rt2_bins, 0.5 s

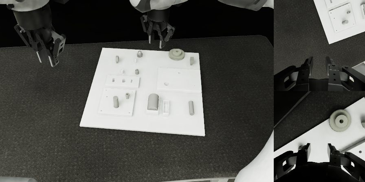R 682 -115 85, 1 0 -100, -68 -74 -1, 37. L 420 200 257, 0 0 -100, -51 -86 0, 27. Camera -124 14 706, 67 -4 -74, -8 -100 -1

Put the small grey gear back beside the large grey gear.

0 131 158 126 129 128 103 144 128 128 128 128 128 128 173
